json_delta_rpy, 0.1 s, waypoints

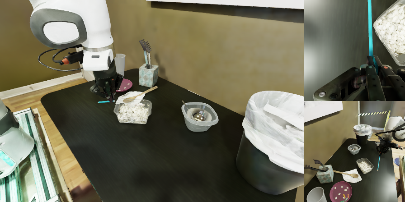R 341 -41 198, 13 7 -99, 98 16 14, 5. Camera 137 -496 519, 56 61 -56, 76 -65 5

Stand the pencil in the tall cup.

{"arm": {"position": {"x": -4.6, "y": 24.2, "z": 12.3}, "rotation": {"roll": -1.9, "pitch": -1.6, "yaw": 1.5}, "grip": 0.00}}
